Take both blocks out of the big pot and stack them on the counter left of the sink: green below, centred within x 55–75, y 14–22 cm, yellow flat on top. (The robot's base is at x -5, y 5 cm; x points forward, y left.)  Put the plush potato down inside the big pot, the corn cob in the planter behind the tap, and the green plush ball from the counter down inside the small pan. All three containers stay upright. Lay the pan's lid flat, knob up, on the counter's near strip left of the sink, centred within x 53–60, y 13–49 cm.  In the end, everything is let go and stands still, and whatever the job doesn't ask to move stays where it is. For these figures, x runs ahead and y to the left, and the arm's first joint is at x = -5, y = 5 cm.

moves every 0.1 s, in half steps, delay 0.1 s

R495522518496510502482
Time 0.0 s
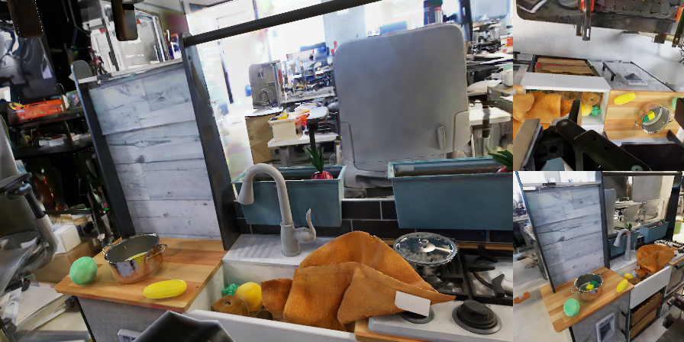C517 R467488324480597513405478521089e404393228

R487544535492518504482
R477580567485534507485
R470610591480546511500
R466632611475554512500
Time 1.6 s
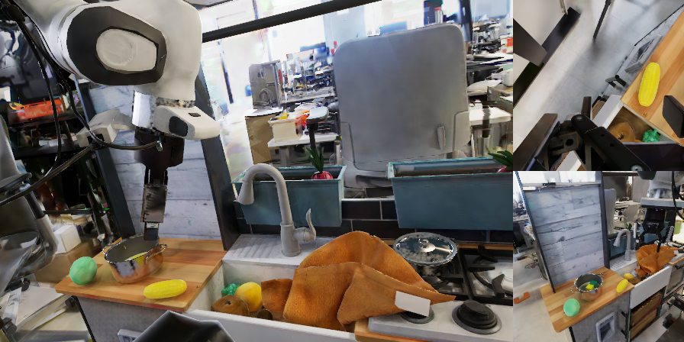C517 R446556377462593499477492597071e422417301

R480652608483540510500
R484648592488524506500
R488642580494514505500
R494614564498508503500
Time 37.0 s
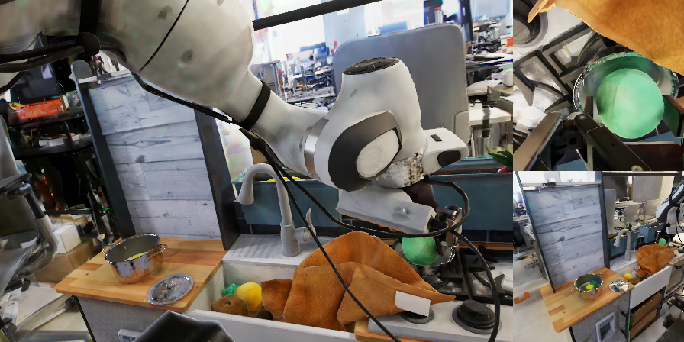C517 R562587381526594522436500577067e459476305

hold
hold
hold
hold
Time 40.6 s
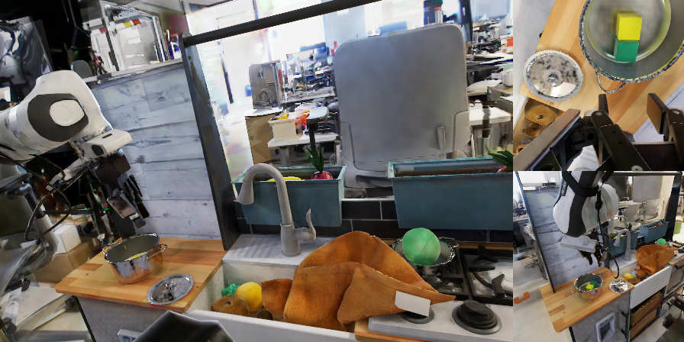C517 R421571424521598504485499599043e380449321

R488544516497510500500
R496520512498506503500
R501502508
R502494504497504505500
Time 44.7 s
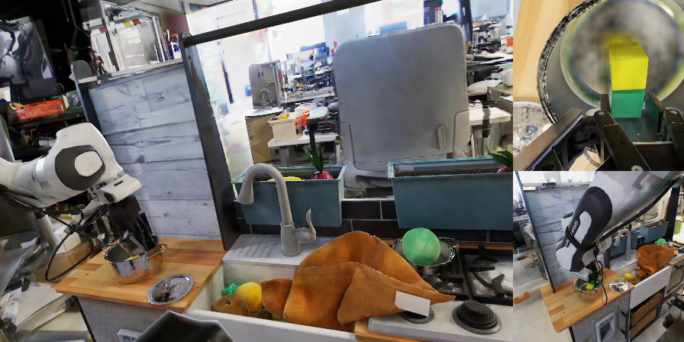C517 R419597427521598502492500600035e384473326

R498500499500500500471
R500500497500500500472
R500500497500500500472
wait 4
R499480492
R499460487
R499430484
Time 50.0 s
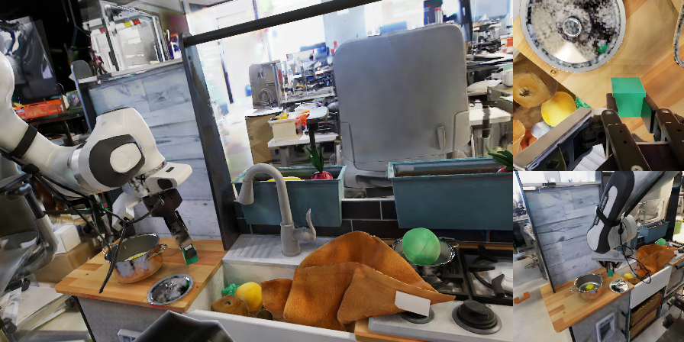C517 R446593419517598507459501591029e398460327

R509528519
R509520519
R507516517
R507516517502500497524
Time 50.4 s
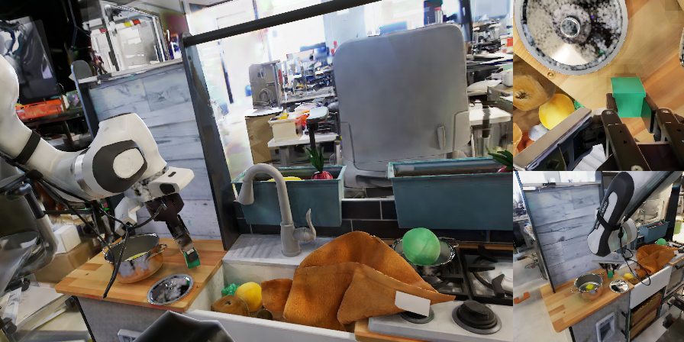C517 R446595419518598507459501591029e398463327

R507518515502500497524
R506516512502500497524
R507514507502502497514
R504508505501502498505
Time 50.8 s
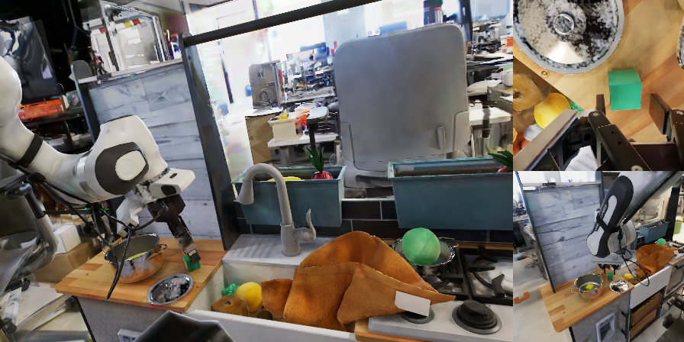C517 R447597421518598508458500591050e398465327

R503502502
R503496502
R503494500
R501494498
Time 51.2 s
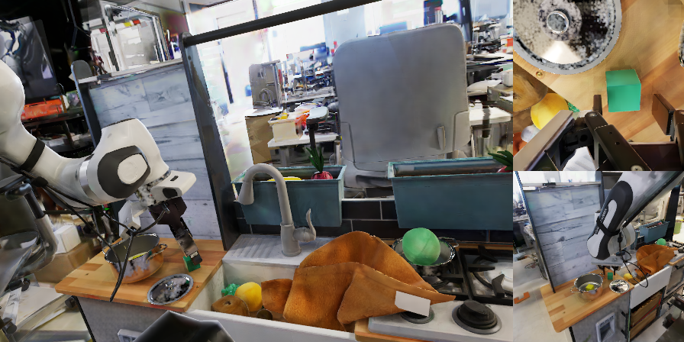C517 R447598421519598509459500591053e399466327

R499496494
R496498495
R496498495
R495474489
R494448484
R486406478
R478368469
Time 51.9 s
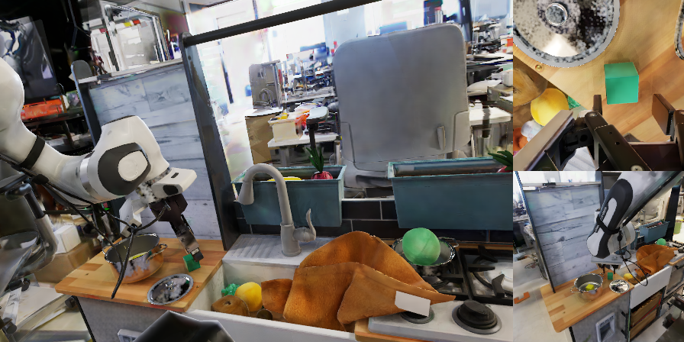C517 R448595422520598509459500591053e398464327

R430370475497510505500
R383384479493518510500
R344428488491526513500
R329464496491530513500
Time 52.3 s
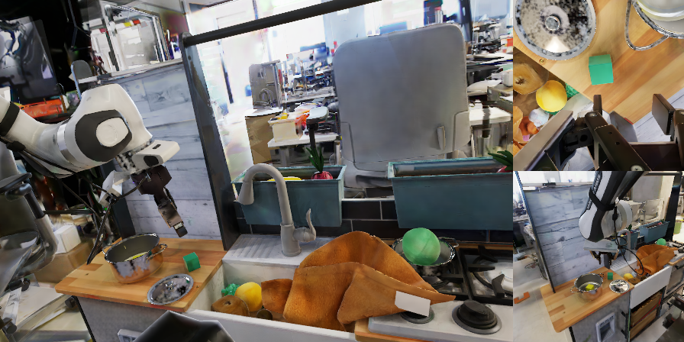C517 R439578424518598509464498593053e392453325

R347510502492530511500
R372540508493530510500
R416552512496526509500
R448558515497520508500
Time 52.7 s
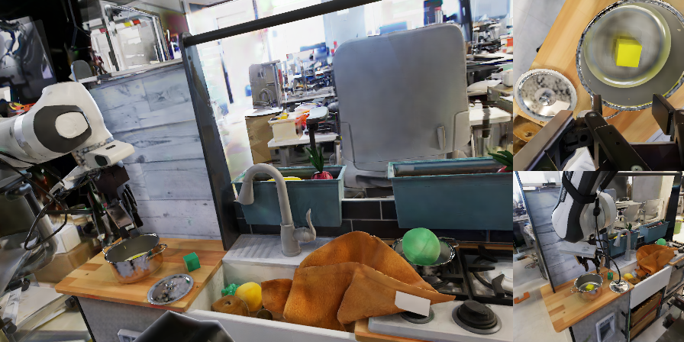C517 R415577425513599503478500598053e384452323

R476544513498512506500
R490528510499508504500
R493514510499504504500
R493506507498502506500
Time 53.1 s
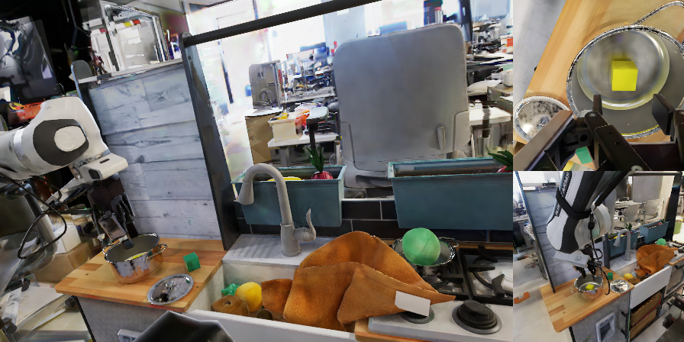C517 R411583425513599502484500599053e383457324

R491502506498502506500
R492502504
R493504503
R494506501
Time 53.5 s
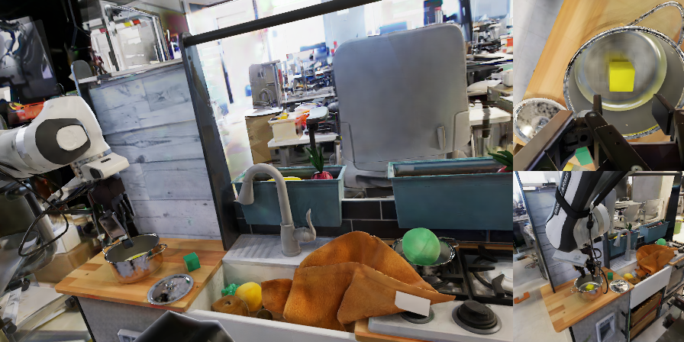C517 R410583426511599501486501599053e383458324

R497506500
hold
hold
hold
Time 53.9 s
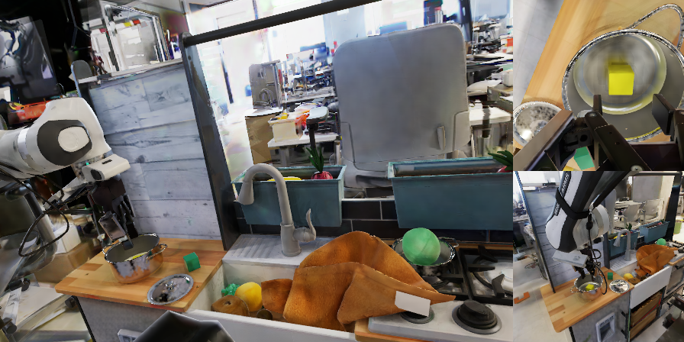C517 R410584426510599501486501599053e384459324

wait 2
R501518498
R503538500
R503556502
R505564503
R504548508
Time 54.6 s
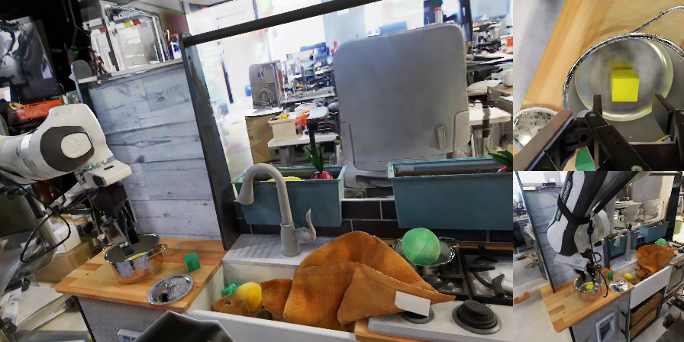C517 R410588425510600500486502599053e384462325

R504528512
R502512514
R500502514506502499500
R501498513
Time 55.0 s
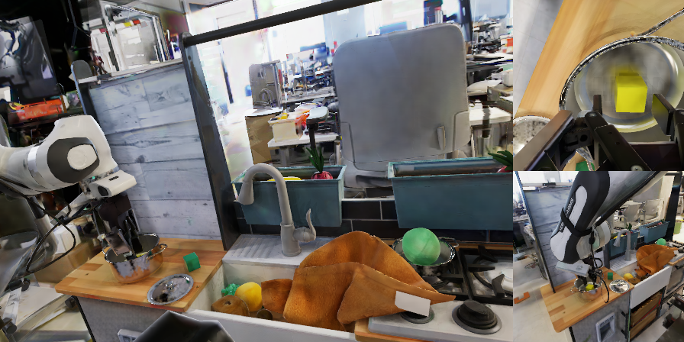C517 R410593425510600499485503599053e385466326

R501500508
R503500507
R502502504
R502508501
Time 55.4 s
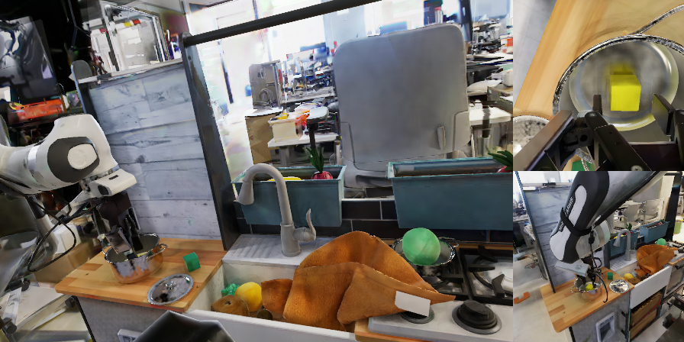C517 R410593426510600500486501599053e385466326

R501514498
R501518498
R500520500
R499520502
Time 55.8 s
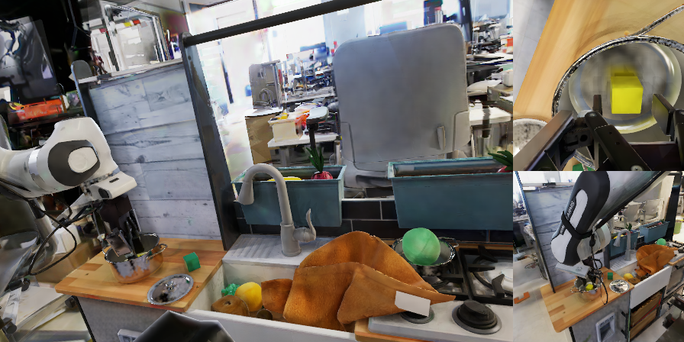C517 R410595426510599501486501599053e386467326

R500518503
R500512503
R499506504
R499502504500500500460
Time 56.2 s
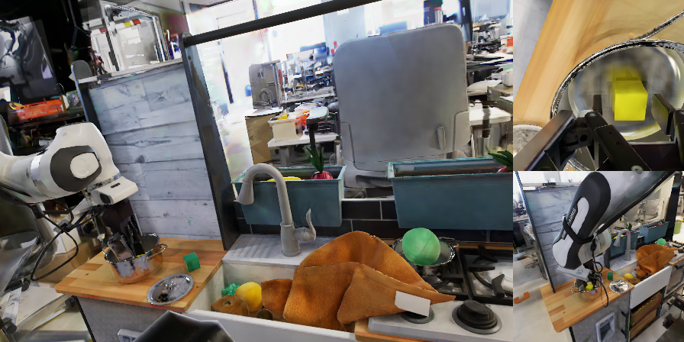C517 R411597426510599501486501599053e386469326

R499500504500500500460
R499500502500498500460
R500500500500498500462
R500500500500500500471
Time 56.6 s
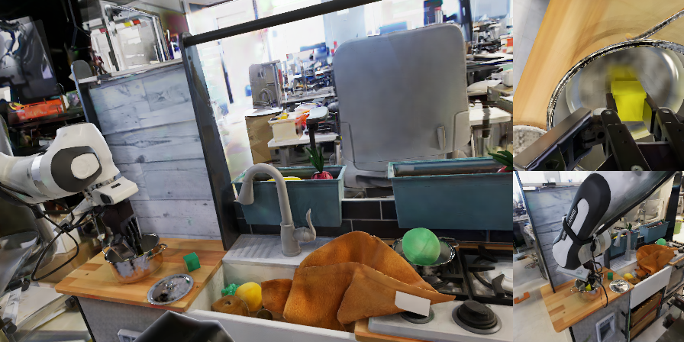C517 R410597426510599501486500599029e386470326

R500500500500500500471
R500500500500500500471
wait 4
R499478494
R500458490
R500428486
R501400478
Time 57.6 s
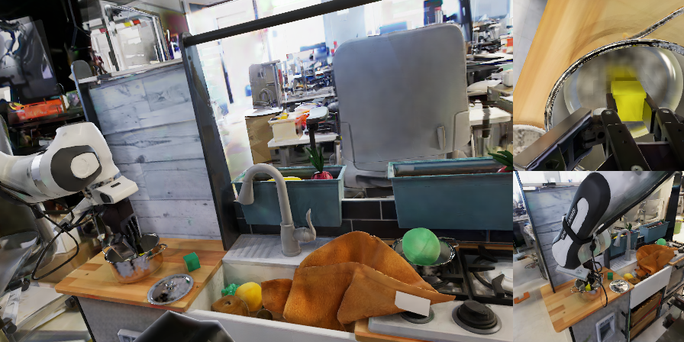C517 R410596427510599502487499599029e386468326

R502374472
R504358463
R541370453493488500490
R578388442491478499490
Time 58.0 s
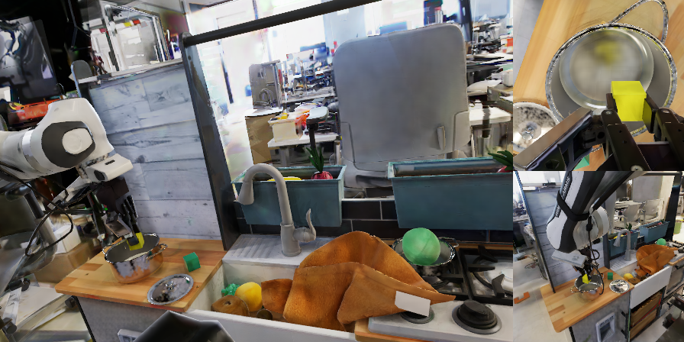C517 R411582430510599505487496599029e385459325

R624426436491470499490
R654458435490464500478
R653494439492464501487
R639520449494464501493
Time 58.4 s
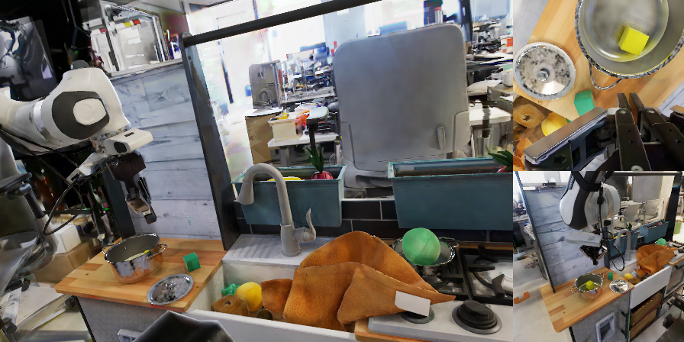C517 R429572426511599504475499597004e391449323

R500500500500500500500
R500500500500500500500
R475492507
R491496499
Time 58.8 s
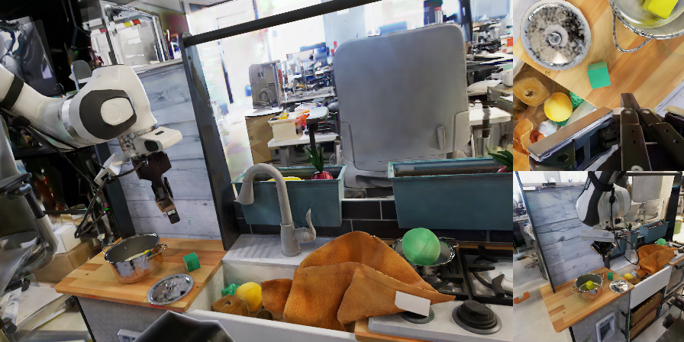C517 R439573424509599505470498595000e398449324

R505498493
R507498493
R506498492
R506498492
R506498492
